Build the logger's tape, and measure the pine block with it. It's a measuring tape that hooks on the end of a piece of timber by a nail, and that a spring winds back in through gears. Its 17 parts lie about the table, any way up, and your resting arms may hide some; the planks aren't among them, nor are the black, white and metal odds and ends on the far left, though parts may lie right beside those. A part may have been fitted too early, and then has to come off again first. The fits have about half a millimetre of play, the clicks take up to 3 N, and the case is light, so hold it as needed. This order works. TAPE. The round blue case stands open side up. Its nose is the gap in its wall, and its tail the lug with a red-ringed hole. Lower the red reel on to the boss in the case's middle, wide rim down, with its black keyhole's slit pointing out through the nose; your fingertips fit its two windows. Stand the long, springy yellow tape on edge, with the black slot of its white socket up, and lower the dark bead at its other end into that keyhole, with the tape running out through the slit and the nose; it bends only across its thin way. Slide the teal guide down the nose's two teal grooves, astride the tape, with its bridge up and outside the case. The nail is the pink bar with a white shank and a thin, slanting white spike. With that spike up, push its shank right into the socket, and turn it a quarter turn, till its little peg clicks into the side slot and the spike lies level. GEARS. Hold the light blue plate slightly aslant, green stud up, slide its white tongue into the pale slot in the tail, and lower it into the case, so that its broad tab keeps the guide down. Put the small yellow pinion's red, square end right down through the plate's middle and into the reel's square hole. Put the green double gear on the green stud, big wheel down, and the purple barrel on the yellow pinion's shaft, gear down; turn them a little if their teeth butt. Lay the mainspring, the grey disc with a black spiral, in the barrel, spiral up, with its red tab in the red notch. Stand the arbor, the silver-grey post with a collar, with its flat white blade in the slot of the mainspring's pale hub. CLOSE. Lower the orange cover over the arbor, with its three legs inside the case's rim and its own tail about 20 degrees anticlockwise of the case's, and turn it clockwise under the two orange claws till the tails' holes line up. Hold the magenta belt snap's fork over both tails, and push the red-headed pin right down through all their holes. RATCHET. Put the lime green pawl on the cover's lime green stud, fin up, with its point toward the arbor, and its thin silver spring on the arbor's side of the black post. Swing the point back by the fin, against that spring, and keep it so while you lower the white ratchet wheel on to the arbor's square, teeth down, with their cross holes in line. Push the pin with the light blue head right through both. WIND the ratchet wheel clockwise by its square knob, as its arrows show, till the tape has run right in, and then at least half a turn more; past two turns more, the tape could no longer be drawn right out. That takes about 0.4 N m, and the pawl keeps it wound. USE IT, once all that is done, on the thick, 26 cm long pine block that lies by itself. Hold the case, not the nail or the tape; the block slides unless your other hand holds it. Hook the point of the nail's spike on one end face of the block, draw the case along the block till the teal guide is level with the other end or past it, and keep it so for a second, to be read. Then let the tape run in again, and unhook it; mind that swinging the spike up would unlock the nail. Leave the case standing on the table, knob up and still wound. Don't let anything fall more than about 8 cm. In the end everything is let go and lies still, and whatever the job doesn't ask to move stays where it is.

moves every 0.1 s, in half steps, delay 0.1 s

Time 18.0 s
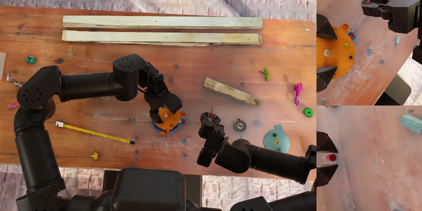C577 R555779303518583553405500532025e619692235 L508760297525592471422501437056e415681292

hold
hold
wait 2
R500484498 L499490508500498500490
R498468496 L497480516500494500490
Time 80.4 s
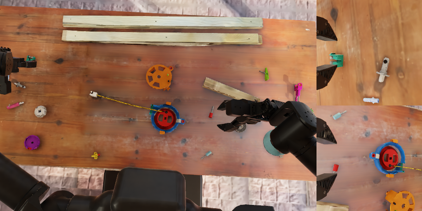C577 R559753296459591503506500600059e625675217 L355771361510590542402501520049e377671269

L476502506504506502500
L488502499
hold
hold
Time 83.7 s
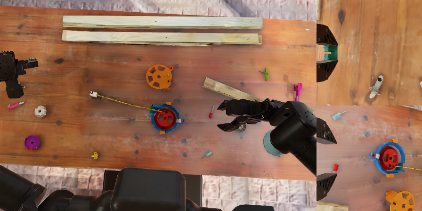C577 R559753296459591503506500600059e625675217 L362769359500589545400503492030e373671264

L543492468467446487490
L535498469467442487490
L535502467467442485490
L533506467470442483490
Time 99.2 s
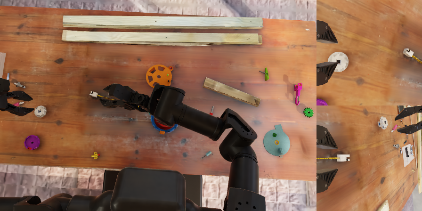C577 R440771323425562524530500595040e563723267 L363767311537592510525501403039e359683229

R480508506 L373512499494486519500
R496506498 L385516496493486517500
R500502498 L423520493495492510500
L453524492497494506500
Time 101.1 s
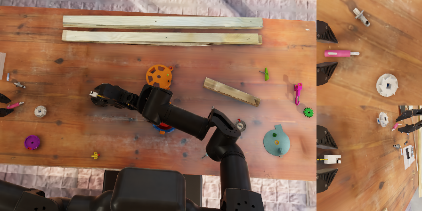C577 R430778326424561523529499596040e552724268 L337780312524597510536501407039e363687246

R500500502500500500460e501490508 L500504498500500500460
R505500506500500498472 L502502498500500500472
R502500504500502500483 L502500500500500500487
R502500502500502500483 L502500500498500500487
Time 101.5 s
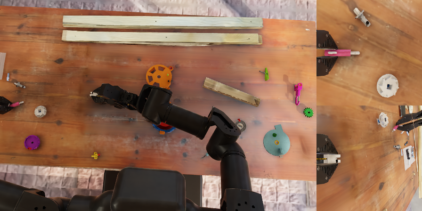C577 R430778326424561523529499596017e552723268 L337781312524597510536501407013e363687246

R500500500498500500483 L500502500498500500487
hold
hold
hold
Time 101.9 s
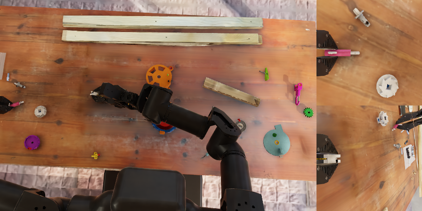C577 R430778326424561523529500596017e553723269 L337781312524597510536501407013e363687246

hold
R500498498 L500482498
L500466498
L534446517504508500490
L569436532504518500490
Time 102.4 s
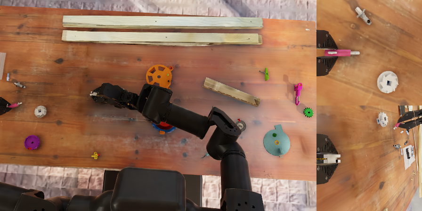C577 R430778326424561523529500596017e553723269 L337777310523597507535499406013e362685244

L611444551506528495490
L627462555506534495490
L631482547504536498490
Re503490508 L628492545504536500490
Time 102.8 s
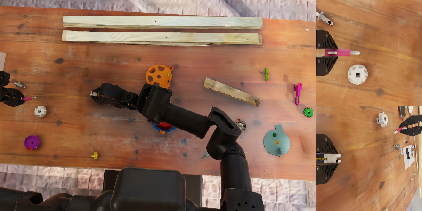C577 R430778326424561523529500596017e553723269 L358770318525597504516500401013e361682241

Re503488510 L628500545502536500490
L628506543502534498490
L624520539500534498490
L620530536500534500490
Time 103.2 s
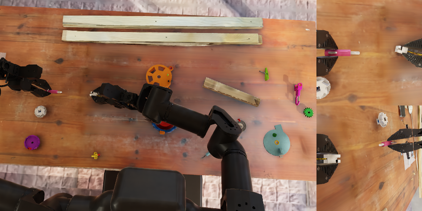C577 R430778326424561523529500596017e553721270 L384770327526597499490501400013e365681252

L603542531500528500490
L584550525500524500490
L557534509498512500490
L540512495
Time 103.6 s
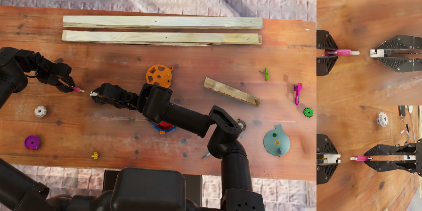C577 R430778326424561523529500596017e553721270 L405779333525597494471501404013e373682265

L520502496
Re503492506 L508498499
Re503492506 L500496504
L500496504
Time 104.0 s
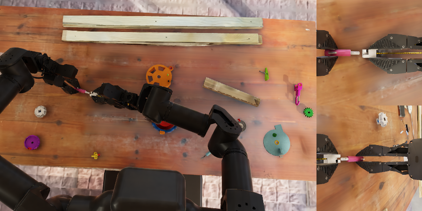C577 R430778326424561523529500596017e553721270 L408780332525597493471500404013e374682266

L500496504
L500496504
L500496504
hold
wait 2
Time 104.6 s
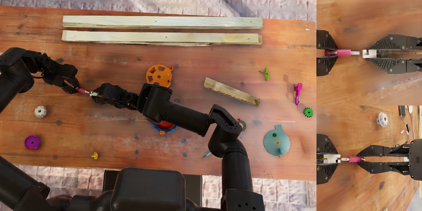C577 R430778326424561523529500596017e553720271 L408780332525597493471501404013e374682266

L506502495
L509504491500496500490
L509504491
L507502493
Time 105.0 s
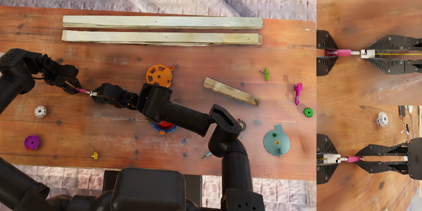C577 R430778326424561523529500596017e553720271 L409780331525597494472501404013e374682265

L508500495
L506500497
L504502498
hold
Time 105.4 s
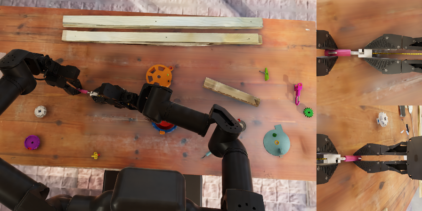C577 R430778326424561523529500596017e553720271 L411780331525597494473501404013e373681265

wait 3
L506500497
L510500497
L512498497
L510498497
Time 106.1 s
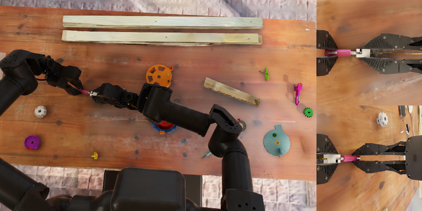C577 R430778326424561523529500596017e553720271 L412780330525597494473501404013e373681265

L506500497
hold
hold
hold
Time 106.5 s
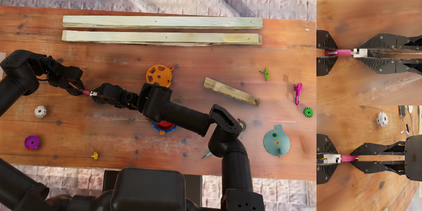C577 R430778326424561523529500596017e553720271 L413780330525597494472501404013e373681265

L504500498
L510500497
L512500497
L510498497
L506498499
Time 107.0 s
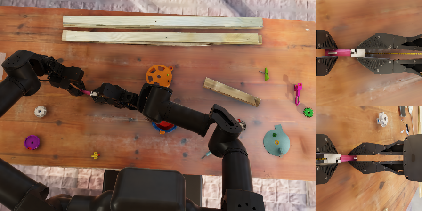C577 R430778326424561523529500596017e553720271 L415780329525597494473501404013e373681265

hold
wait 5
L502500500502502500527
L502500500500502500527
L500500498500500500523
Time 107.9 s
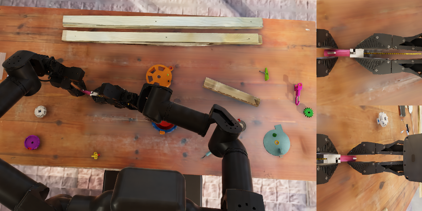C577 R430778326424561523529500596017e553720271 L415780329525597494472501404023e373681265

L498502500500498500509
hold
hold
hold
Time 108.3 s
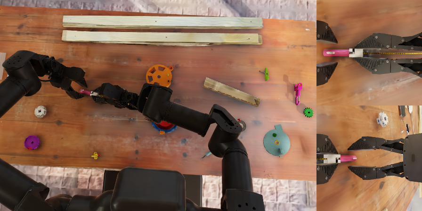C577 R430778326424561523529500596017e553720271 L415780329526596494472501404039e373681265

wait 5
L504486504
L509472507
L514470517
L512478523
L508488525
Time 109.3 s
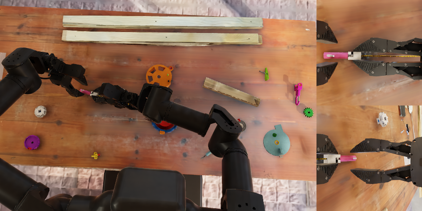C577 R430778326424561523529500596017e553720271 L417776331525596494473501404039e374680266

L506494526
L508504521
L508510519
L505514516
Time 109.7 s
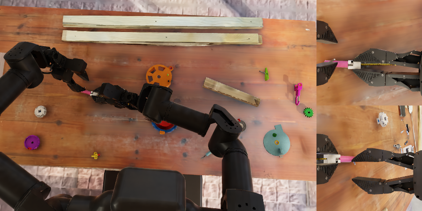C577 R430778326424561523529500596017e553720271 L418776336525597494473501404039e377680269

L503516514
L503520510
L503522506
L502512502
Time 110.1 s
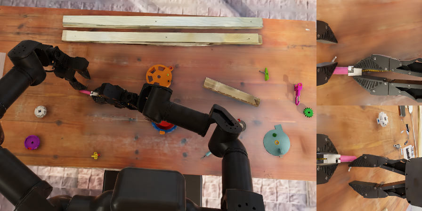C577 R430778326424561523529500596017e553720271 L419779339525597494473501404039e380682272

hold
hold
hold
R498500500502500500523
R498500500502500500523
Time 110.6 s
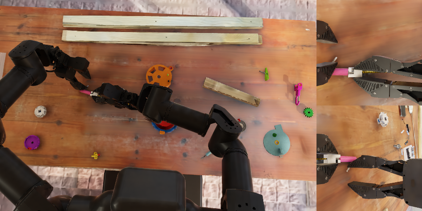C577 R430778326424561523529500596018e553720271 L419780339526597494473501404039e381682273

R500500500500500500519
R500500498500500500508
hold
hold
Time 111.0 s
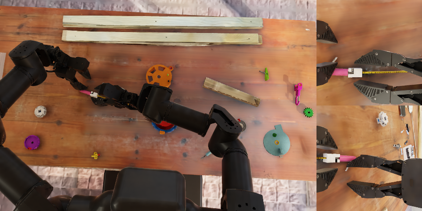C577 R430778326424561523529499596038e553720271 L419780339526597494473501404039e381682273

hold
hold
R508486497 L500486500
R514468495 L498470500
R543448490500498498493 L511448489502498498520
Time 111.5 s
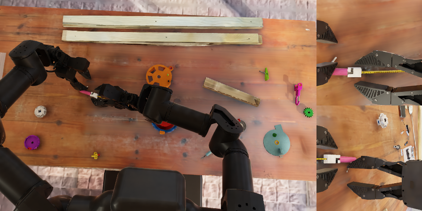C577 R431777325424561523529500596039e556720271 L419779339525596493472501404039e380682272

R569438484499496494493 L524434476502496496520
R600452477501494488495 L554438449499492492515
R616466468501492486500 L574448431499488490506
R627478465499494484500e596482474 L583454420499490490500
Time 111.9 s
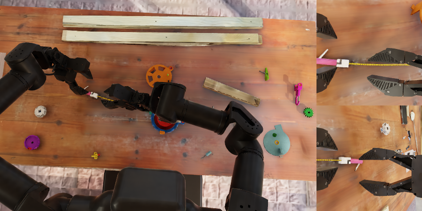C577 R446768319428566519525499597033e569715271 L426768331529595494478501402058e374677265

R627478463499496484500e593484464 L583454420499490490500
R623482459499498488500 L583452420499490488500
R625488459499500488500 L582452423501490488500
R629496459499502486500 L570458432501492492500
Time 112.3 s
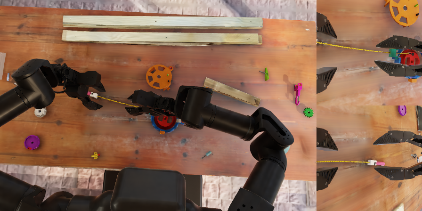C577 R472764311435574516522498597033e589710264 L443760314537593495488500401059e368675257

R627496459499504488500e584478430 L561464440501494492500
R627498459499506488500e581478421 L541472462501494494500
R627500457497508488500 L524480478
R627502457497508488500 L512488495
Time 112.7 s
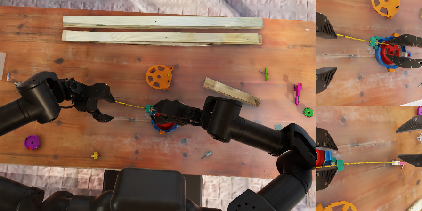C577 R499764302442580517525497597033e607703250 L454755302542591497492500400059e366675254

R627500459499508490500 L504494502
R629502457499512490500 L500496504
R631504458499516490500e552412385 L500496504
R631506454499522492500e538392384 L500496504
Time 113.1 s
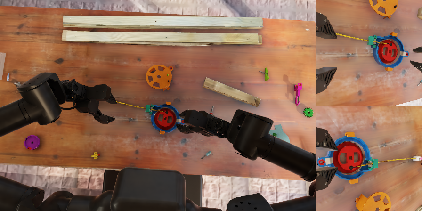C577 R525764293449584521532496595033e621688230 L455754302542591497492500400059e366674254

R633510454499526492500 L498496504
R632510452497530494500 L498498502
R633510454498532496500e483360419
R632514450498532496500e469366440
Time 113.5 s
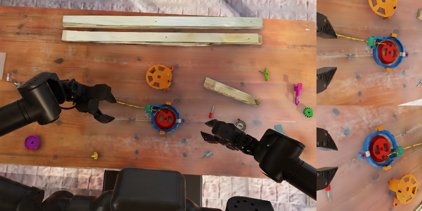C577 R553764284457584532552494585033e623662206 L455754302542591497493501400059e366674254

R638520446495532494500
R636516446496536496500
R636514450496538496500
R636512450496540498500
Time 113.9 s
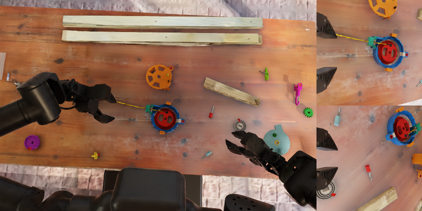C577 R576766276466585539568494573033e618645197 L455754302542591497493501400059e366674253

R635510454496540500500
R635510454496544500500
R633508454496546502500
R619506457496544504500
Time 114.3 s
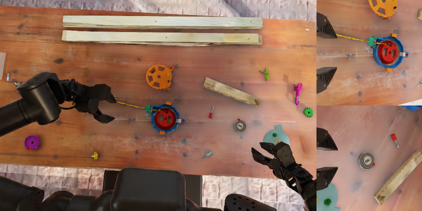C577 R603768266478586545587497549033e614639190 L455754302542591497493501400059e366674253

R607506463496540502500e494494495
R576504473498526502500e498496500
R550504480498516500500
R523502490498508500500
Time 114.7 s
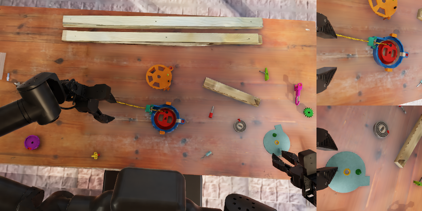C577 R622769260487587548596500527033e612638188 L455754302542591497493501400059e366674253

R508500497
hold
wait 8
R510506505
R519514510500504500500
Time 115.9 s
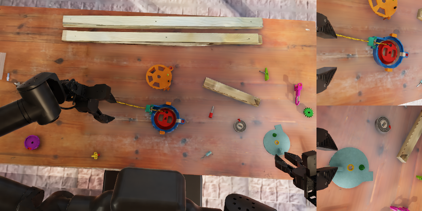C577 R624769259488587547597500525033e613638189 L455754302542591497493501400059e366674253

R522526518
R524534524502504500500
R514532521
R499526514
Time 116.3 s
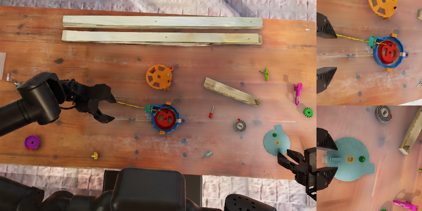C577 R629774262490587548598499522033e616643191 L455754302542591498493501400059e366674253

R495516508
R498510504
R500506502500500500466
R498504502500500500466
